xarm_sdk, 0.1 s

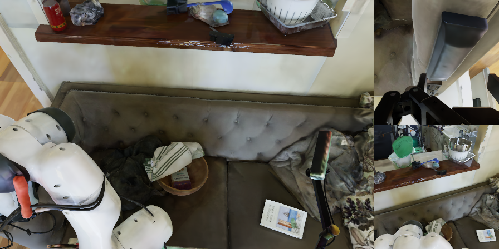R 286 529 -281, 71 11 -69, -16 99 0, 81. Camera -116 -158 775, 56 4 -83, 8 -100 0
arm.set_servo_cartesian([285.7, 529.4, -281.3, -179.8, 46.1, -170.7])
arm.set_gripper_position(781)

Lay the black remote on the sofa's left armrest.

arm.set_servo_cartesian([271.8, 512.5, -222.2, -179.2, 46.5, -170.8])
arm.set_gripper_position(841)
